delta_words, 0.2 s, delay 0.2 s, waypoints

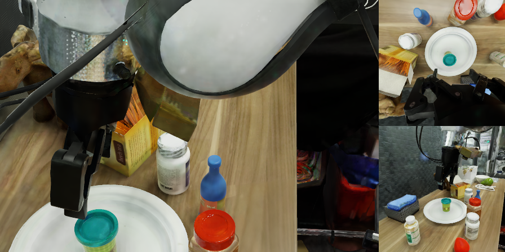R -107 400 368, -15 99 2, -16 -1 -99, 83. Camera 529, 0 65 76, 100 0 0

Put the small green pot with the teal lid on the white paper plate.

R right 1 away 1 tipaway 0 open 1
